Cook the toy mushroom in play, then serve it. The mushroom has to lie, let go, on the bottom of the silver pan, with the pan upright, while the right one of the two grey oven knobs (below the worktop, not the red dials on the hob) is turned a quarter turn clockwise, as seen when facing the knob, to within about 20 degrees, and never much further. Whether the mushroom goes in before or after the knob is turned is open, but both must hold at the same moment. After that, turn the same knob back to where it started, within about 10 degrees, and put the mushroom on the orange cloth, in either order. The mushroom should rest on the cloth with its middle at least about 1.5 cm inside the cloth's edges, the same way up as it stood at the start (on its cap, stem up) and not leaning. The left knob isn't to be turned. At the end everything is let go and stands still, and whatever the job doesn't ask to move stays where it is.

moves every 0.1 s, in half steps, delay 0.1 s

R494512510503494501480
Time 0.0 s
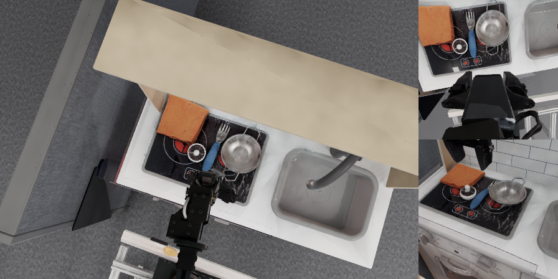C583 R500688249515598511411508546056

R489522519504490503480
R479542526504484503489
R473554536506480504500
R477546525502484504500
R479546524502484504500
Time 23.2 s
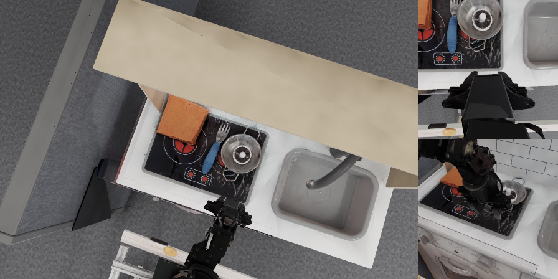C583 R510708240517594530406507532037

R514498560496504506500
R520500575496502506500
R510502546498502505500
R508504543496502506500
R509504549496502506500
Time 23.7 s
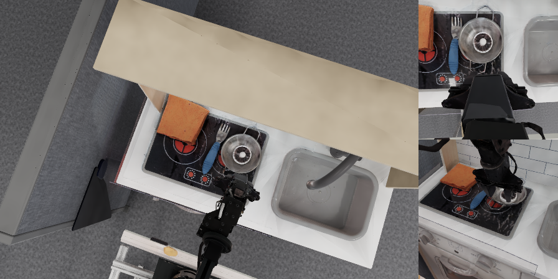C583 R514708252514595527406505534037

R511506553498502505500
R507506541498502505500
R505510533498502505500
R502514526
R499512521
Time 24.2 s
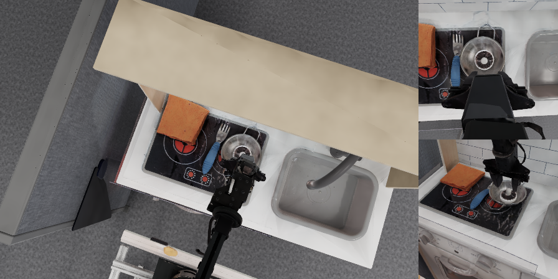C583 R517709261512596526406503534037

R500510518
R501508520501502502500
R500510518
R500508518
R498508514499502503500
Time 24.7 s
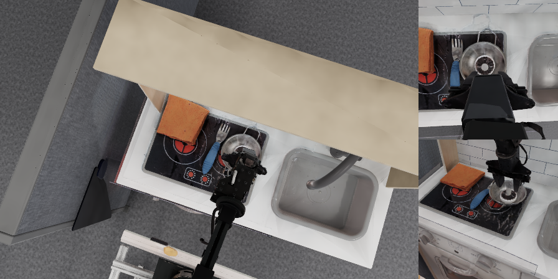C583 R518712264511596524406502535037

R499504512
R497500508
R496500506
R496500506
R496500506
R496500504
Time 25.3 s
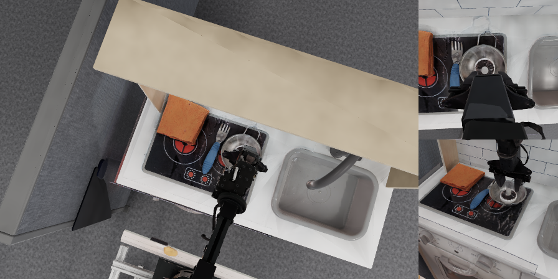C583 R518713265511596524406502535037

R497500504
hold
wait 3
R498514501
R496528502
R497538504
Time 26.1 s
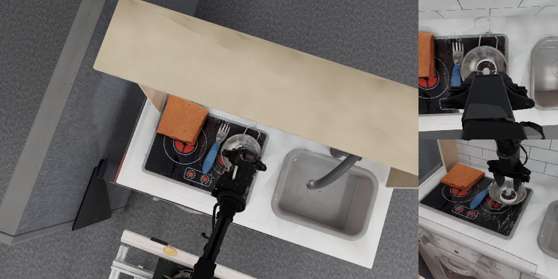C583 R518714266511596525406501535037

R499540503
R500534500
R499526498
R498514496498500501464
R497508495498500501464
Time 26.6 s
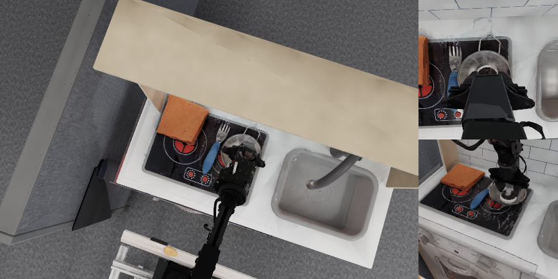C583 R518720268511596525407501536030

R499504494500500500478
R499504494500500500487
R497504495498500501487
R497504495498500501487
R499484494
R499466494
R499452498
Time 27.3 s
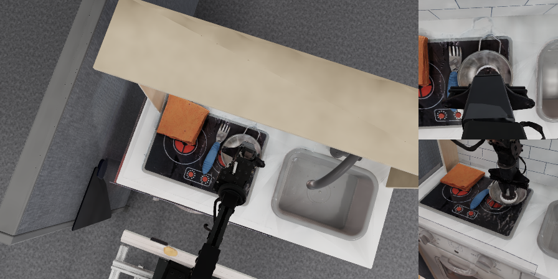C583 R518719267510597524407501536014

R504442503
R504450504
R506458508
R505476506
R504486504
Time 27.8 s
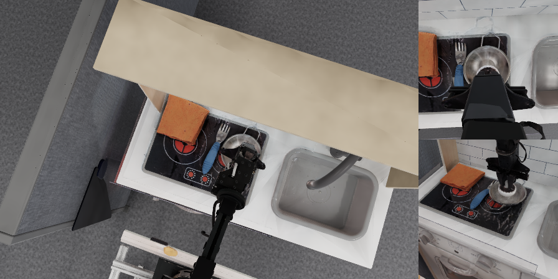C583 R517712267509597523407500536014

R506490504
R505490502
R504490503
R504490503
R504492503
R504494503
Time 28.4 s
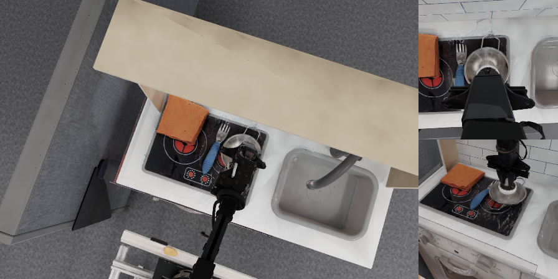C583 R517711267509597524407500536014

hold
hold
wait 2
R487496506
R474492515500498500490
R452490529500492500490
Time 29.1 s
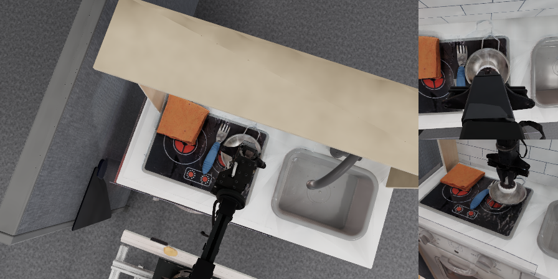C583 R515710268509597524407499538014

R437492536499488498490
R451494527499488498490
R451500527500486500490
R444504530500486500490
R439504535499484498490
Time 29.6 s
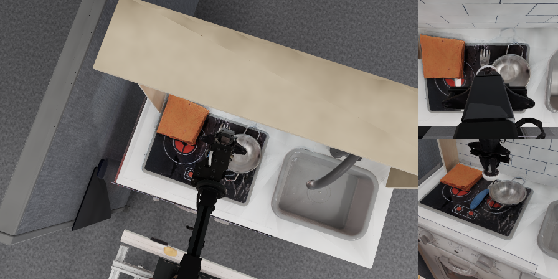C583 R504707275507596527405499531014

R435506535497482499490
R433508536497482499490
R440508532497484499490
R445518528497486499490
R453524526499488498490
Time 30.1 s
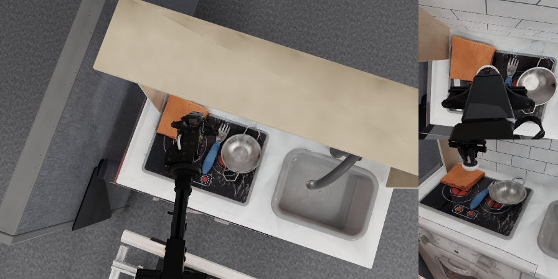C583 R489707283504596527402499518014

R461526520499490498490
R475530513499492498490
R488534508
R494532505
R495528503
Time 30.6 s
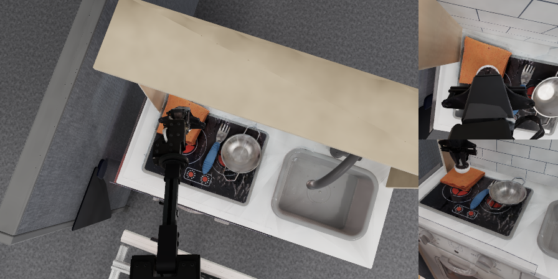C583 R483712287503596527401499513014

R494526501
R494524501
R494524501
R496524500497496499490
R497522499
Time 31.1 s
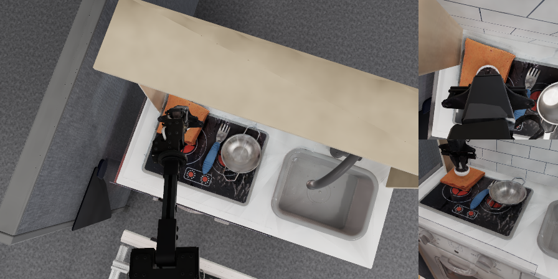C583 R482715288503596528401499513014

R497516499
R496512497
R497508499
R496508497
R497508499
R497508499
R499508498
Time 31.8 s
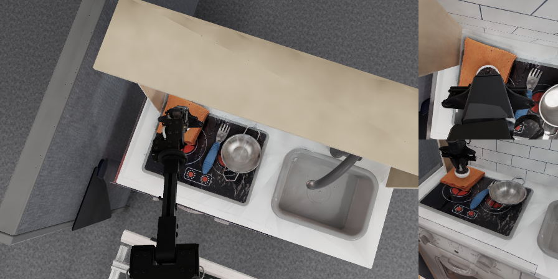C583 R482717288503596527401499513014

R499506498
R499504498
hold
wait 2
R500500500500500500515
R499500498500500500515
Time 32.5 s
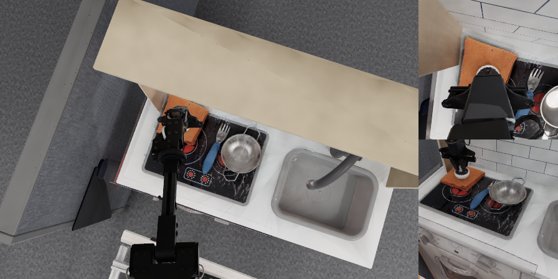C583 R481718288503596527401499512016

R500500500500500500512
hold
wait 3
R500484496
R501470493
R496450484
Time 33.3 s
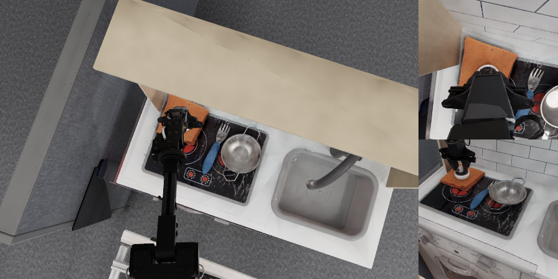C583 R481717288503596526401499512028

R496434478
R494432474503500501528
R492436470503500501528
R490450471500500500517
R491458478
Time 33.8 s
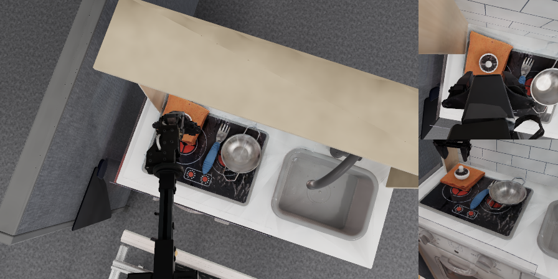C583 R480703282502596527401499511056

R494470483
R497478486
R499488489
R500492496
R500496496
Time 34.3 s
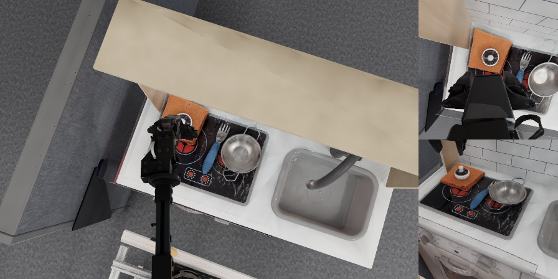C583 R479699280502596527401499511056

R500496496
R500496496
R500496496
hold
hold
hold
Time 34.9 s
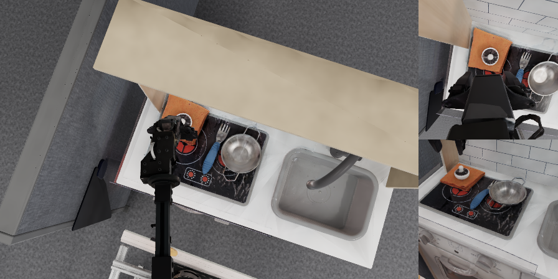C583 R479699279502596527401499511056

hold
hold
hold
hold
hold
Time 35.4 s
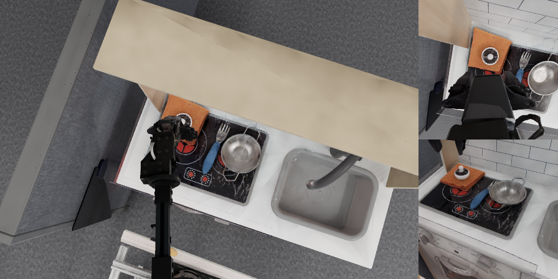C583 R479699279502596527401499511056

hold
hold
hold
hold
hold
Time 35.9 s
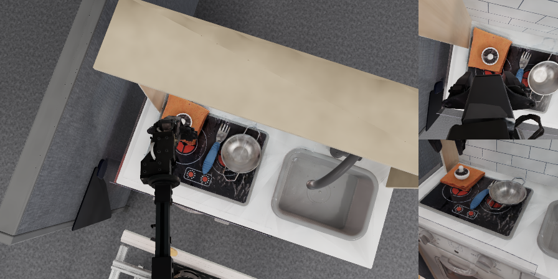C583 R479699279502596526401499511056

done
